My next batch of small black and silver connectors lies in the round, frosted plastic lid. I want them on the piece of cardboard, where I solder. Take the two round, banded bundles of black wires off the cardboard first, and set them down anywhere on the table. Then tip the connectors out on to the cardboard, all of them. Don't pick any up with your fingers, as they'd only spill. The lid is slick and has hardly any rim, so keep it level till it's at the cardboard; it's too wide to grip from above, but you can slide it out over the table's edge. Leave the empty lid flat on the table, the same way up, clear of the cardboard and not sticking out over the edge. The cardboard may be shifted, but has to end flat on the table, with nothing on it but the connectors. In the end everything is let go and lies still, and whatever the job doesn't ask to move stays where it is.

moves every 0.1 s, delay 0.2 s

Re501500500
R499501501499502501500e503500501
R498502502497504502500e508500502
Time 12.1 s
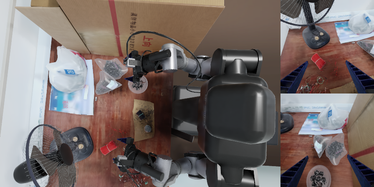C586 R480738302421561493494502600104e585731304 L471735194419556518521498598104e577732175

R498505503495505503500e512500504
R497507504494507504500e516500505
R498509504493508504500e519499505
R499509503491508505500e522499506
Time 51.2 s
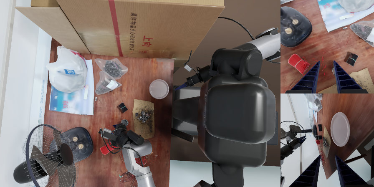C586 R558771278413534464532594513040e649689322 L463754218445581522537500593038e526673148

done
